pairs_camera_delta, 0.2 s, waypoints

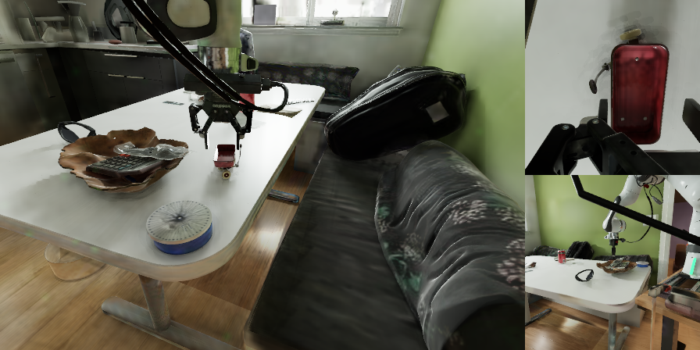R -97 -70 618, -5 88 48, -100 -2 -7, 70. Camera 307, 3 -87 -50

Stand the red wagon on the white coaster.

position x=+6 y=+16 z=+16 rotation rx=+1.1 ry=+0.8 rz=-1.3 grip=+1
